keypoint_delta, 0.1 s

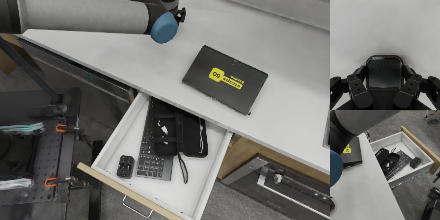R 5 618 706, -2 95 31, 100 0 7, 68. Camera 653, 0 89 45, 100 0 0

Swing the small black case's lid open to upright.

R502503460505467564485467562
